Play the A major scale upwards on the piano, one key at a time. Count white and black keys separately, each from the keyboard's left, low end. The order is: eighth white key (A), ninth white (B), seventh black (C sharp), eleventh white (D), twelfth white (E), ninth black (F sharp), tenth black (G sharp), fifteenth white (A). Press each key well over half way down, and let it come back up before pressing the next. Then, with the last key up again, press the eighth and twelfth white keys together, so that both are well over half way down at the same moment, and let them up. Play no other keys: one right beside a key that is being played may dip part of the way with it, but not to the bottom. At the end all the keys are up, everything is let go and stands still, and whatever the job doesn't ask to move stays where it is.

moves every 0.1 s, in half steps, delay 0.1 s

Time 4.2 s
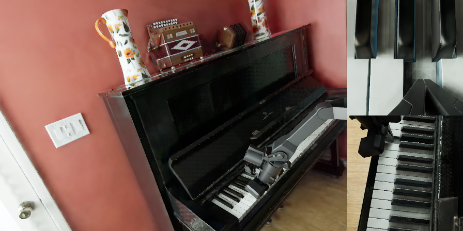C517 R549657419473588540581498558000

R500504500
R500504500
R500504500
R500504500
R500504500
R500504500
R500504500
R502482500
R502460502
R519468515
R538486530
R529520521
R506534504
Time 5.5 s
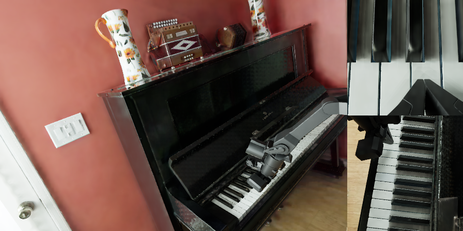C517 R554654423474588540581498558000

R496528496
R500514500
R500504500
R500504500
R502484502
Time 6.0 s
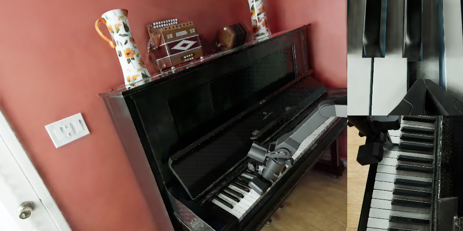C517 R553657423473588539581498559000

R502464500
R501456524
R502460548
R507478566
R508496570
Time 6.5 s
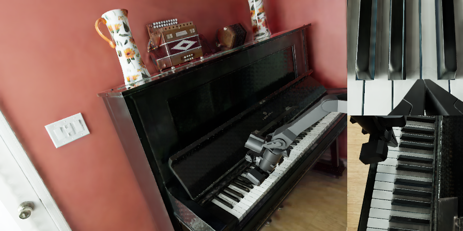C517 R554649431473588540581499558000

R506520540
R501534510
R498528494
R498514498
R500504500
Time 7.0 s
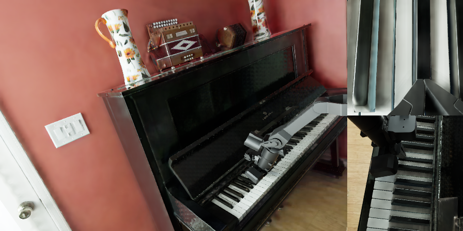C517 R555654435473588539581499559000

R500504502
R500486498
R502466498
R521472487
R539488474
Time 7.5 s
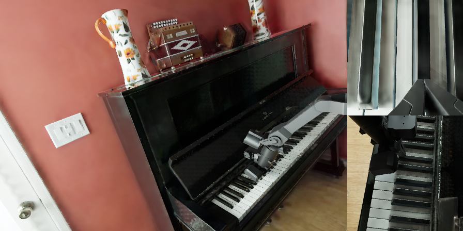C517 R556650434473588539581499559000

R544514470
R537524474
R519534487
R506540498
R498526502
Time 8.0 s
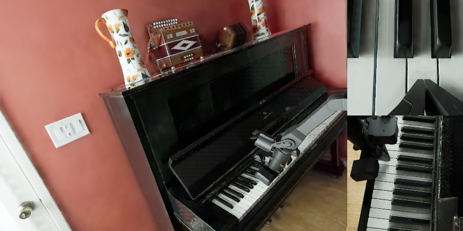C517 R563656429473588539581499558000

R500514500
R500506500
R500504500
R502482502
R502460502
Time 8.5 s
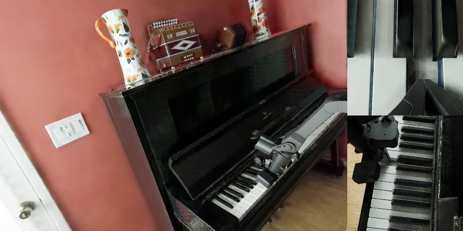C517 R563657429473588539581499558000

R521470517
R537488528
R529520519
R508534504
R496528498
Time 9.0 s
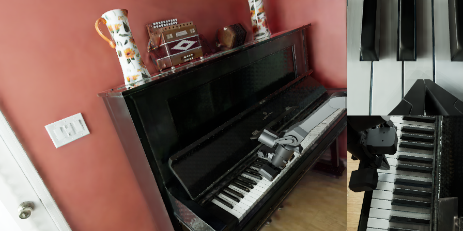C517 R568656433473588539581499559000

R498512500
R498504502
R500506500
R500484500
R502462500
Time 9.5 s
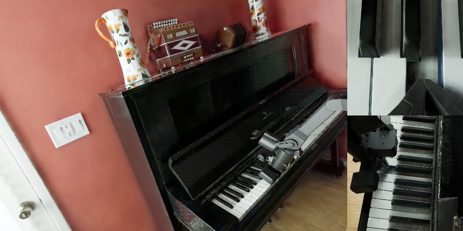C517 R568657433473588539581499559000

R501454522
R502460546
R503480564
R506496570
R504520540
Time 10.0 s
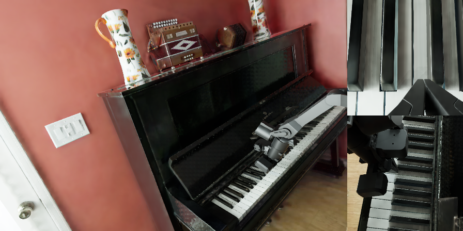C517 R568650444473588539581500558000

R501532510
R498528494
R498512498
R498504500
R500504500
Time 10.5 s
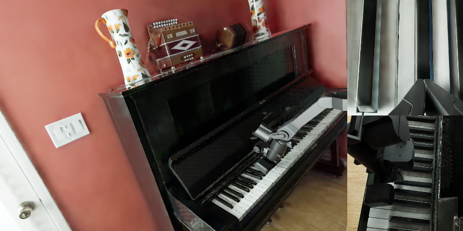C517 R569654445473588539581499559000

R502484500
R504460504
R523468519
R544490534
R531518522
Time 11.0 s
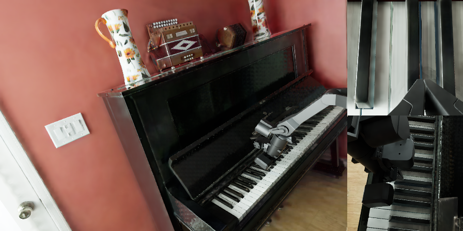C517 R573650449473588539581500558000

R508534506
R494528496
R500512500
R500504500
R500504500
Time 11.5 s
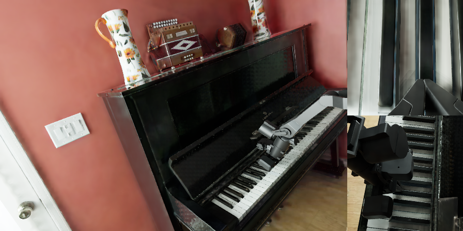C517 R574654449472588539581500559000

R500486498
R502466498
R519470485
R537486474
R543514470
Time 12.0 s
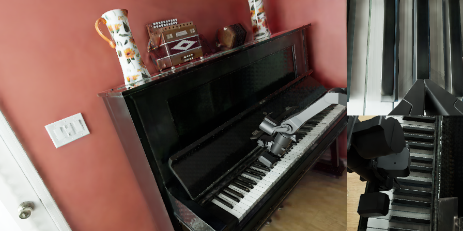C517 R578650446473588539581500558000

R537524474
R521536487
R504538496
R496526500
R498512500
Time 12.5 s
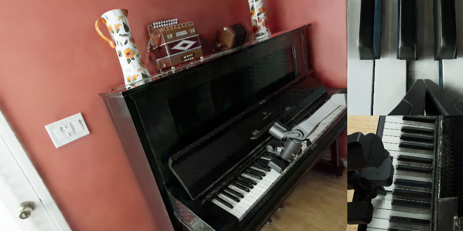C517 R582656443472588539581500558000

R500504502
R500506500
hold
hold
hold
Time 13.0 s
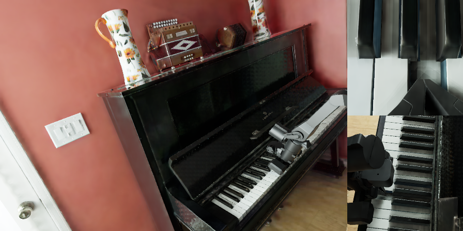C517 R582657443472588539581500558000

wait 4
R500480500
R502462500
R487460489498500500540
R473470479498500500540
R452480462500500500540
R440486453500500500540
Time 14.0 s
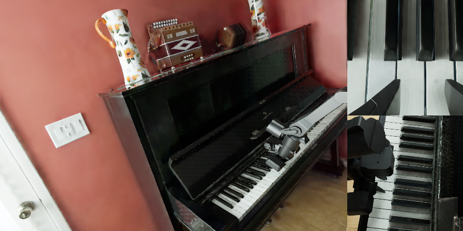C517 R578651440472588538581501559039

R431492447500500500538
R429498450500500500527
R438508455500500500505
R446510461
R465518476
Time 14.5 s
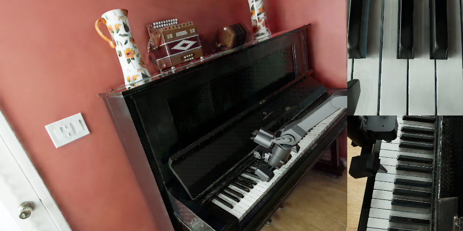C517 R561651427473589538581499559086

R477520487
R492526496
R500532498
R500524500
R500512502
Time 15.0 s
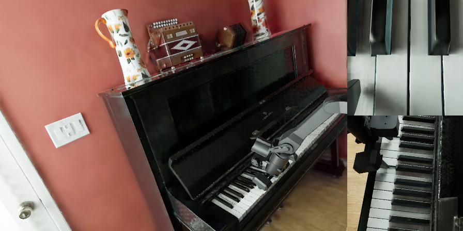C517 R559656425473588538581499559086

R500504500
R502506502
R500506500
hold
hold
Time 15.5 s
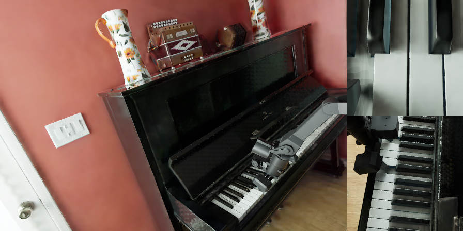C517 R559657425473588539581499559086

hold
R500486500
R502470500
R504446496
R505432490
R513418483
R517414475
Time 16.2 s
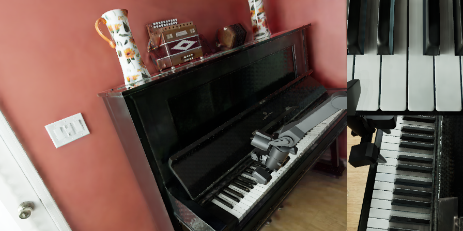C517 R560644424473588538581499559086

R521420473
R521432473
R517452479
R509466486
R506486494
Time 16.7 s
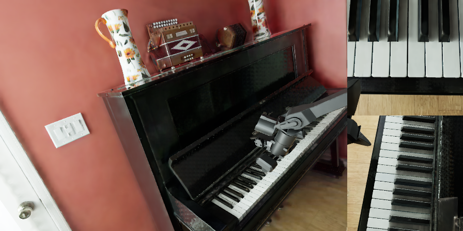C517 R564629418473588538581499559086

R500494498
hold
hold
hold
hold
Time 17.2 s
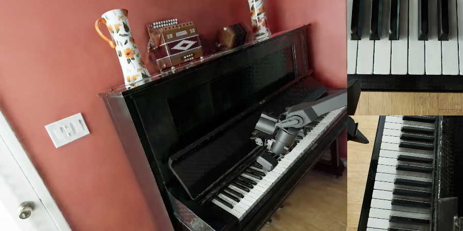C517 R564629418473588538581499559086

hold
hold
hold
hold
hold
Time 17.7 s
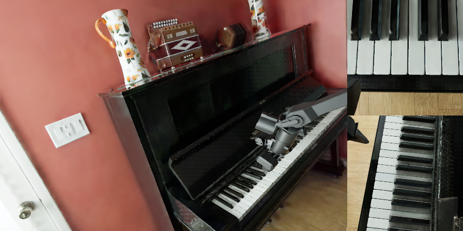C517 R564628418473588538581499559086

hold
hold
hold
hold
hold
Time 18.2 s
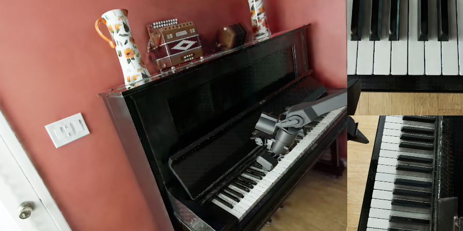C517 R564628418473588538581499559086

done
